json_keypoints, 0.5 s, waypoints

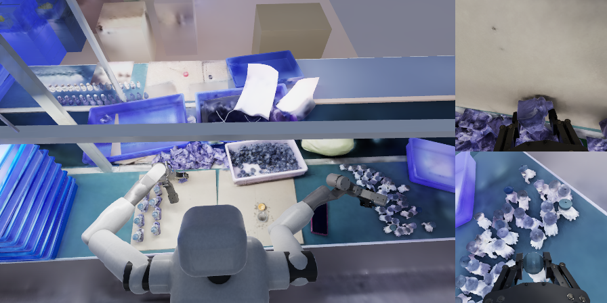R 296 -721 110, -18 -83 -54, -81 43 -40, 28. L 501 190 25, 33 -24 -91, -3 96 -26, 41. Camera -93 -19 1209, 53 -3 -85, -4 -100 0
{"right": {"points": [317.6, -621.5, 173.9, 315.3, -730.8, 119.1, 276.9, -710.2, 100.2]}, "left": {"points": [461.3, 219.1, 134.0, 500.7, 219.9, 16.6, 502.3, 161.1, 32.5]}}

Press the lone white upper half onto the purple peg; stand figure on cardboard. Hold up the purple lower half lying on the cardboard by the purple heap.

{"right": {"points": [321.8, -580.4, 191.7, 325.9, -689.9, 141.8, 308.1, -685.3, 134.1]}, "left": {"points": [479.0, 214.8, 134.5, 518.8, 215.8, 17.1, 520.3, 156.2, 33.4]}}
